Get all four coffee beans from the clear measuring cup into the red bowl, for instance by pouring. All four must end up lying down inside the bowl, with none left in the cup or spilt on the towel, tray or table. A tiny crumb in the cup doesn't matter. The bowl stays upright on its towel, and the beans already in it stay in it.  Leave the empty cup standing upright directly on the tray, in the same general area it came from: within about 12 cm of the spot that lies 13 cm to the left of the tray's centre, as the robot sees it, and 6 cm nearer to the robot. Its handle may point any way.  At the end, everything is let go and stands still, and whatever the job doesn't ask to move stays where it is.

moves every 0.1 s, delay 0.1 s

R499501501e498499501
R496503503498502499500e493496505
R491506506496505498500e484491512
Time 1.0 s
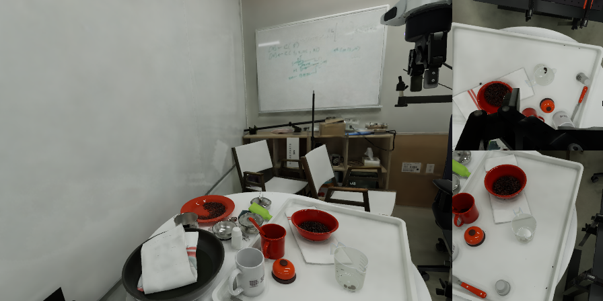C515 R612512378498599490457490410088e692450296

R484510511493508497500e472486520
R476514517491512496500e459482529
R469518524488515494500e447480540
R462524530487517493500e435480549
R458532534485519491500e426483558
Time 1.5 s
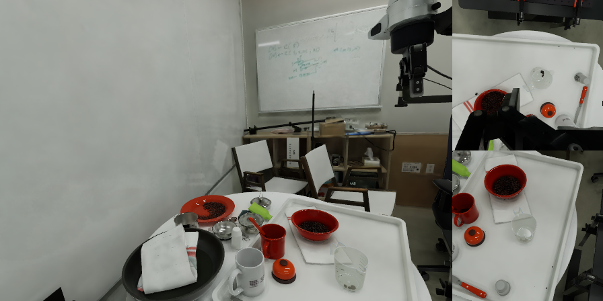C515 R608517380501598481448484416088e684447302

R455540538484521489500e419490565
R453549540483522488500e415498572
R452558541483523487500e412509576
R454567541483524486500e412520579
R456575539483524485500e415532580
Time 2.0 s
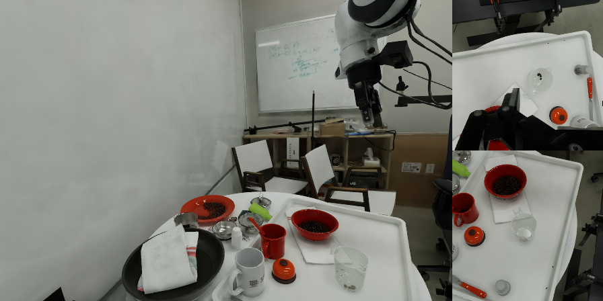C515 R594535390506592461427477436088e658445322

R459582536483523484500e419543579
R463588532483523483500e424553576
R468591528484522483500e431562572
R474591523484521483500e439568566
R479589518485520484500e448571559
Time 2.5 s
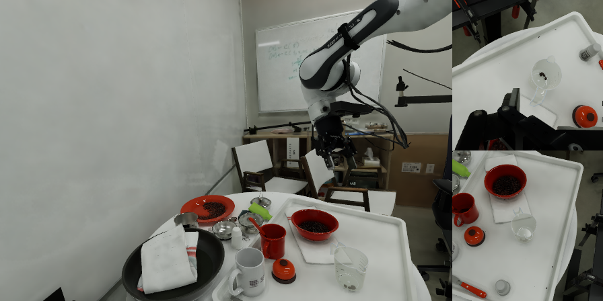C515 R582568398508580441409482463088e632458347

R484584513486518485500e457571552
R489576509487516486500e465569544
R492566505489514487500e473563536
R494554504490512489500e479555528
R494539503492509491500e485545521
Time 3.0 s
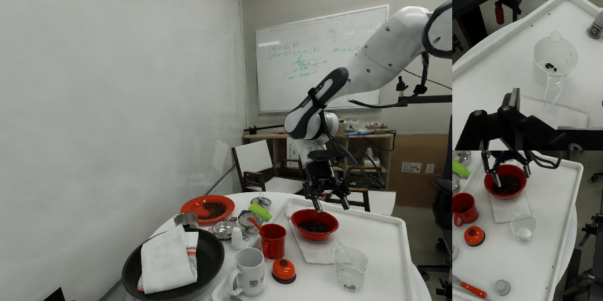C515 R579601399507569428401494485088e618480364

R494523504495506494500e490532514
R494508505497504496500e494519508
R494498505498503497500
R495493505498503498500
R496492505498502498500
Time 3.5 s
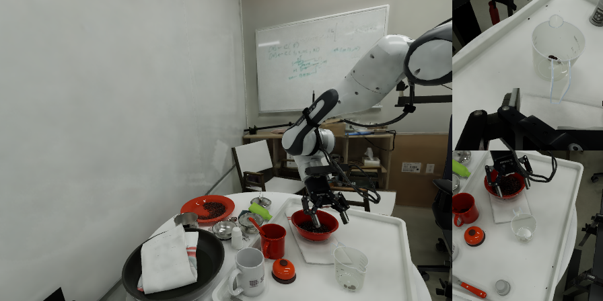C515 R578611399507565424401499490088e615490368

R497493504499502498500
R498495503499502498500
R498496502
R499498501
hold
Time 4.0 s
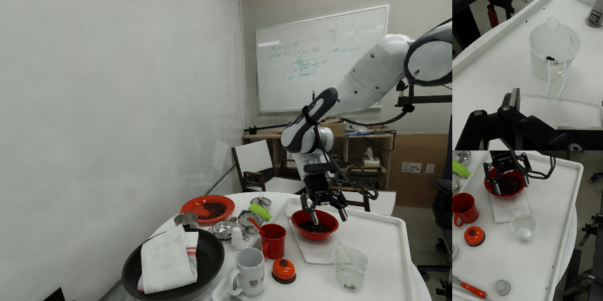C515 R577609400506565424400500492088e615490368

hold
hold
hold
hold
hold
hold
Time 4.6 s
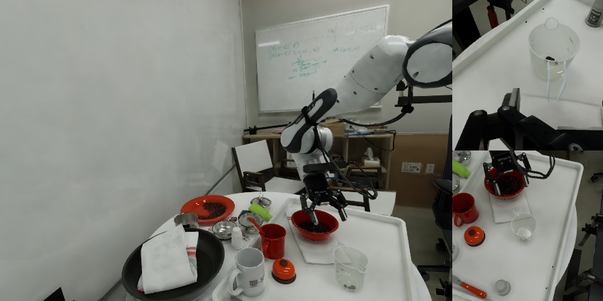C515 R577609400507564424400500492088e615491369

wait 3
R498510491
R497518483
R497524478
R498522482
R499521483
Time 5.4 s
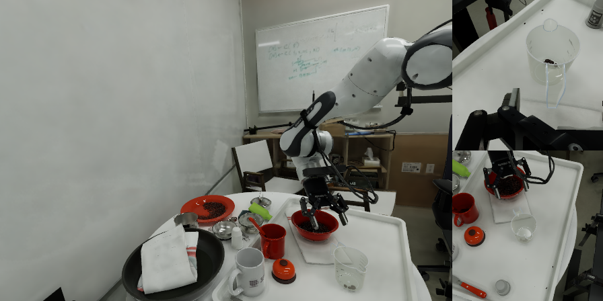C515 R576612397507563423400501492088e613492368

R500517485
R501515486502499502500
R501514487
R500513488502499503500
R500512488501499503500
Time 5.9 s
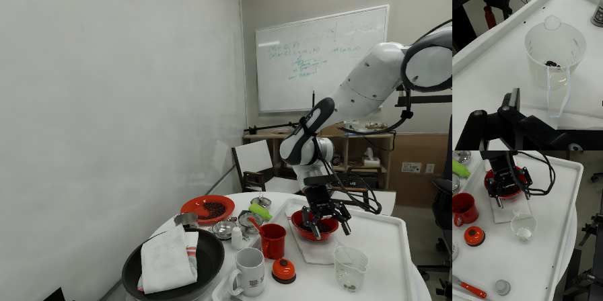C515 R577617392508563423400503491088e611493367

R500512489501499503500
R500512489501499503500
R500512490502499504500
R499510492502499504460
R500507494502499504460
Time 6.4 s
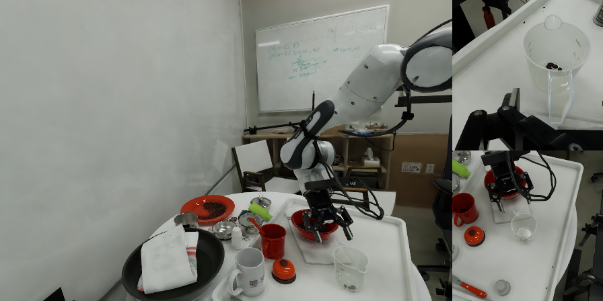C515 R577619390509563423400503492088e611493366

R499505496502499504460
R499504496502499504460
R500504496502499504460
R500502496501499503460
R500499497500500502460
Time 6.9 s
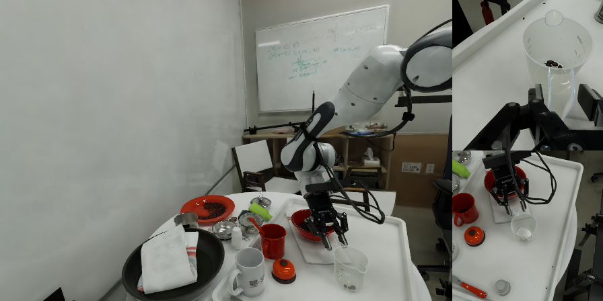C515 R576621389508564423400502491044e611493366

R500497498500500501466
R500496500500501501476
R501496501500501501477
R501498501500500500477
hold
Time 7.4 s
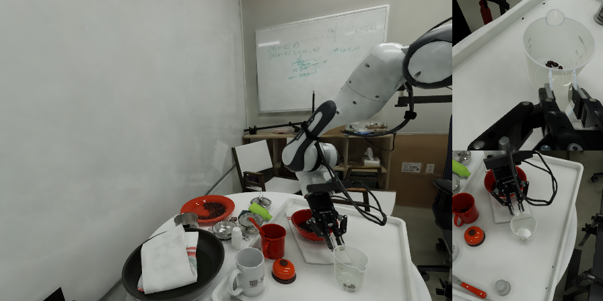C515 R576621388507564424400500491024e611491366

hold
hold
hold
hold
R501492501
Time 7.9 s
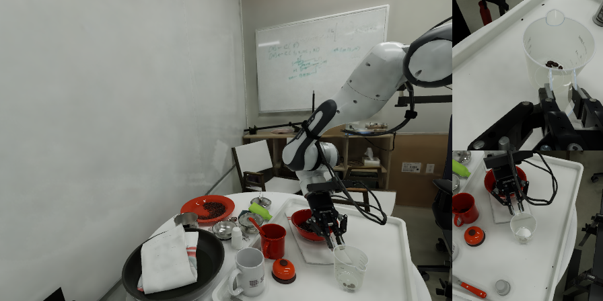C515 R576620388506564424400499491024e612490365

R501483501
R497467497505493500490
R493452492510487500490
R490444487514481501490
R488442484516479502490
R491447485517478503490
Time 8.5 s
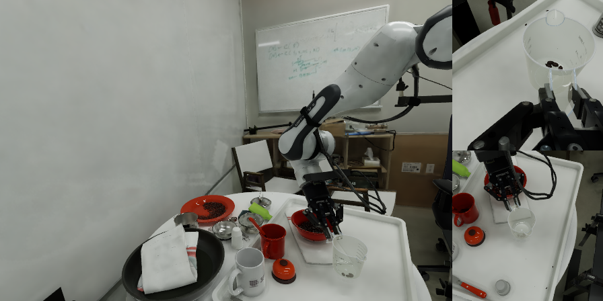C515 R573609387514570430402499479024e612482359

R495453487517478504490
R498459492517479506490
R499464495516479507490
R499468500516478508490
R498471503515478509490
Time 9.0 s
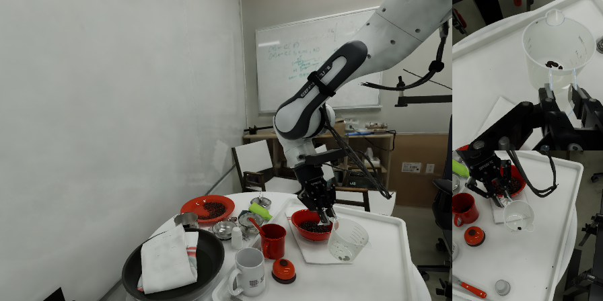C515 R567594383525583450411500455024e616467345

R496474508514478510490
R495476512514478510490
R495479517513478511490
R494482521513478511490
R493485525512478512490
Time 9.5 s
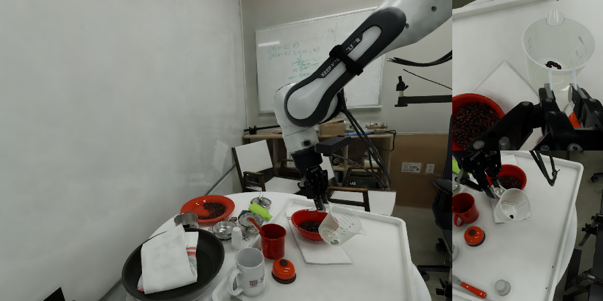C515 R563584387523594475428500430024e623457336

R492487529511478513490
R491489533510477513490
R491491537509477513490
R492493543509477514490
R492495547508478514490
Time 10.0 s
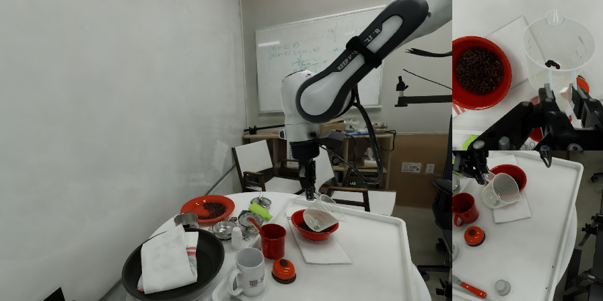C515 R558581398510599493451499413024e628454334

R493497549507478515490
R491498549505478515490
R492500535503484511490
R491502532502486510490
R489504530502487510490
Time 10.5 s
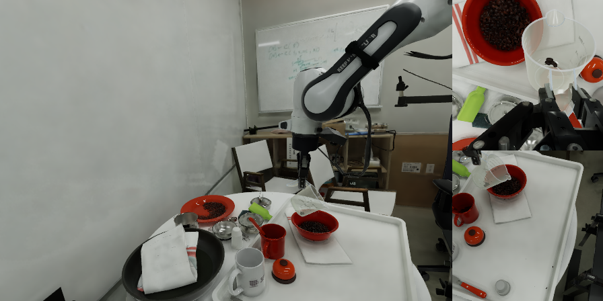C515 R556579413494600502475500403024e630454337

R487505530502487510490
R489505527501490508490
R489505526501491507490
R488504524500492507490
R488504522500492506490
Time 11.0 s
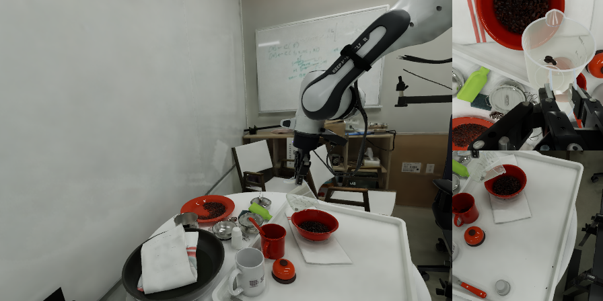C515 R555579421484599502488500401024e631455341

R489504521500493506490
R489504520500494505490
R489503520500495505490
R489503520501495505490
R489503518501495505490
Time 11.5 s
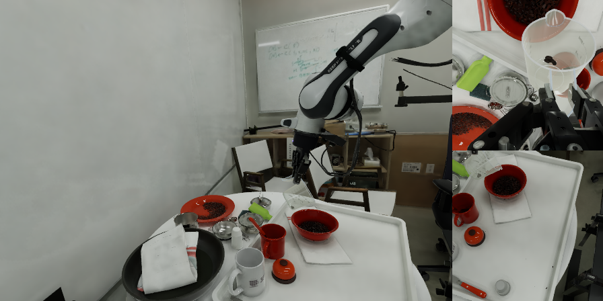C515 R555580425478598501496500400024e631457344

R490504515500497504490
R491504512500498503490
R491503511
R491503510
R491502510
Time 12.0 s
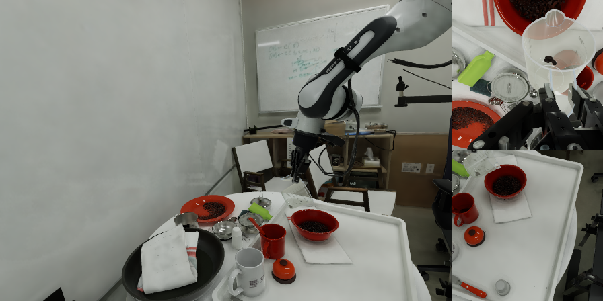C515 R554580427476597500499500400024e631457345

R492503509
R495503506
R497502503
hold
hold
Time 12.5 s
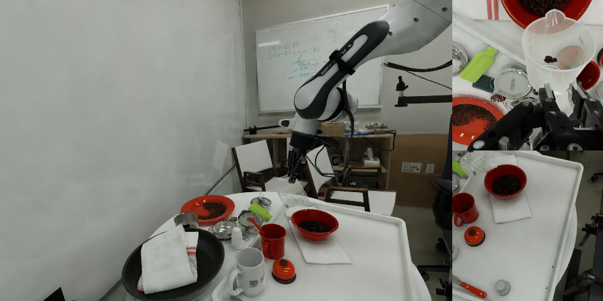C515 R552581429474597500499500400024e630459347

R501498499
R502498498
R502498498
R502499498
R502499498
R502499498
R502499498
R502499498
R508502498500500508490
R514506499500500516490
R522510500501500523490
R530512501501500525490
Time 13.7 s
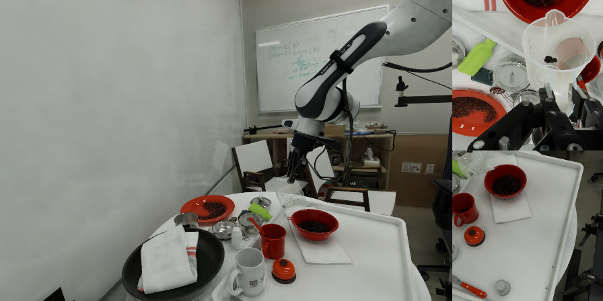C515 R552582429464593499499498400024e631459349

R532513500502500525490
R530512500503500525490
R529510498503500525490
R527510496502500525490
R518507495501499518490
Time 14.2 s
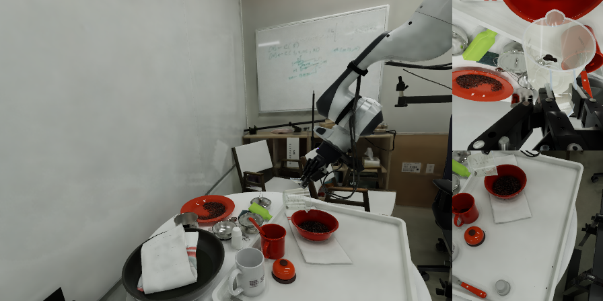C515 R563587431434575501498499400024e641459355

R515507497501499517490
R511507496500498516490
R509507495500498516490
R508507495500498512490
R508507496500499510490
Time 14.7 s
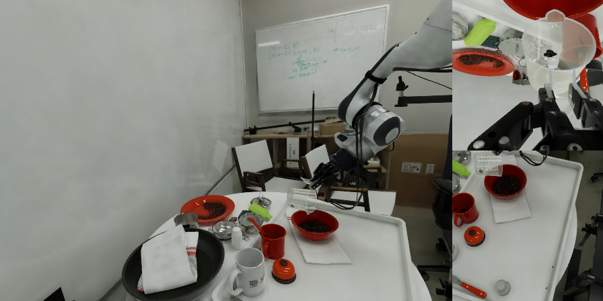C515 R570588431419559502498500400024e648460359

R506506496499499509490
R505506496499499510490
R506506496499499510490
R508507496499499510490
R509508496499499510490
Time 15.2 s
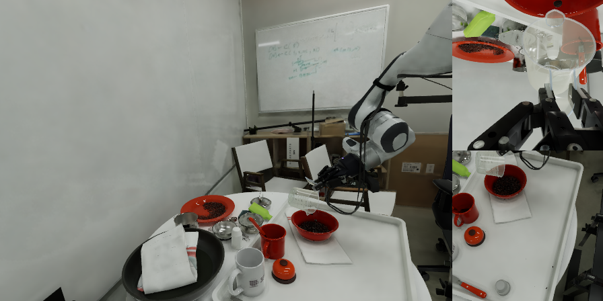C515 R572589431413549501499501400024e651462363

R506507497499499507490
R504506497499499504490
R501505497
R499503497
R498503497
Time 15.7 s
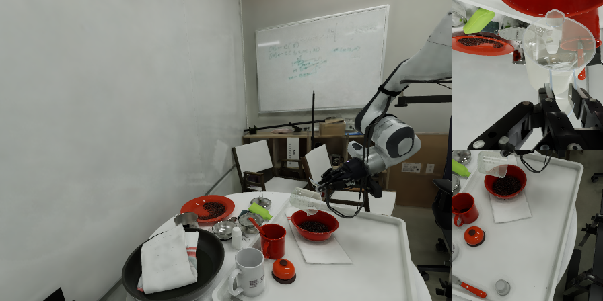C515 R575590430410543501499501400024e653464366

R499503497
R499503498
R500504498
R500503499
hold
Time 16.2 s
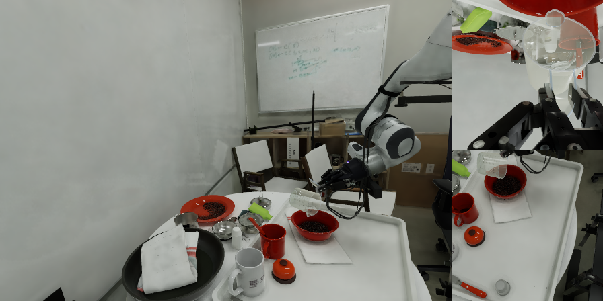C515 R574590430409542500499500400024e653465366

hold
hold
hold
hold
hold
hold
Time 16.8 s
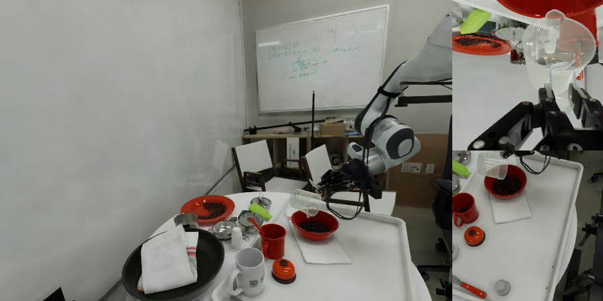C515 R574591430409542500500500400024e653465366

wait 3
R502494487499504492490
R503488474499508485490
R504488473499508485490
R505480461498509481490
R509477455497510478490
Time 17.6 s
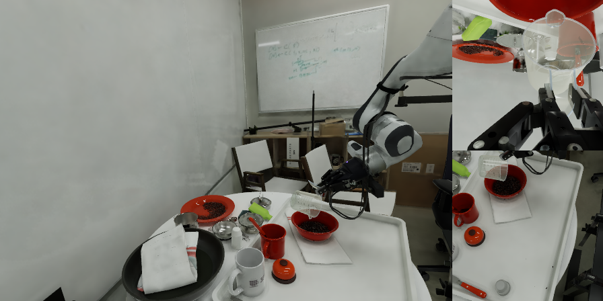C515 R573590427413550504496500400024e651461361

R511480461497510481490
R512479456497511480490
R515480453497512478490
R515484460497510482490
R515483457497511480490
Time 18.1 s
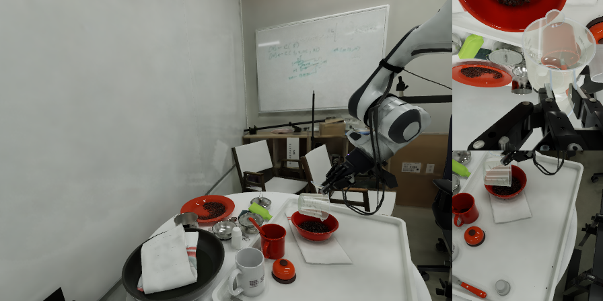C515 R573585414427568510486499401024e648451343

R516483455496512478490
R517488465497510481490
R515487464497510481490
R516490475499509485490
R517490471498511482490
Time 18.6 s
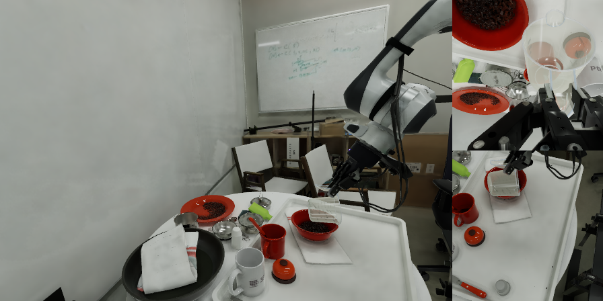C515 R574581401444582511477497403024e648446328

R515491467497512479490
R514490462495514475490
R511491459495516473490e508495450
R512492459494518471490e504496453
R513496461492519469490e500498464
